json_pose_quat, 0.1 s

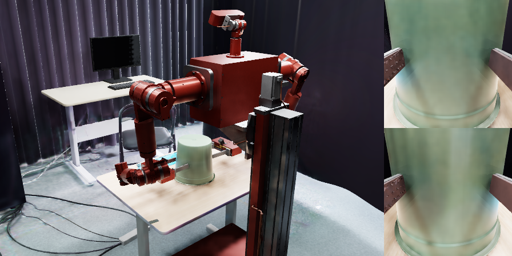R 309 -163 105, 1 100 0, 100 -1 0, 89. L 308 25 105, 1 -100 -1, -100 -1 0, 90. Camera -899 972 845, 72 -61 -34, -65 -76 0
{"right": {"position": [0.309, -0.163, 0.105], "rotation": [0.495, -0.503, -0.498, -0.504], "gripper": 0.089}, "left": {"position": [0.308, 0.025, 0.105], "rotation": [0.496, 0.503, -0.501, 0.500], "gripper": 0.090}}

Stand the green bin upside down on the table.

{"right": {"position": [0.308, -0.161, 0.101], "rotation": [0.497, -0.501, -0.499, -0.503], "gripper": 0.090}, "left": {"position": [0.307, 0.024, 0.102], "rotation": [0.497, 0.500, -0.502, 0.501]}}
